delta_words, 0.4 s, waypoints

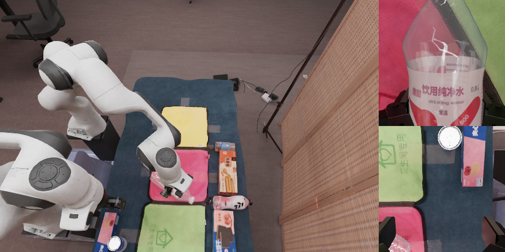R -276 712 149, 1 100 2, -100 1 7, 85. L -76 927 274, 0 100 0, -55 0 -84, 54. Camera 1024, 0 83 55, 100 0 0

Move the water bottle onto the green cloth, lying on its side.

L left 6 down 19 near 158 tipaway 0 close 40
